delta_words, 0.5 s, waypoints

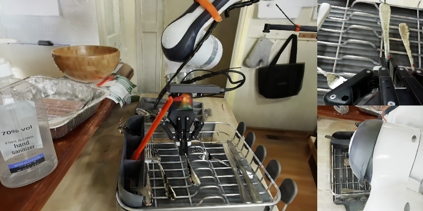R 79 367 451, 6 79 -61, -98 -7 -18, 11. Camera 472, 1 45 89, 100 -3 0

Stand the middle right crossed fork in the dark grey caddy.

R right 35 up 84 near 64 tipaway 25 ccw 17 tipleft 16 close 11
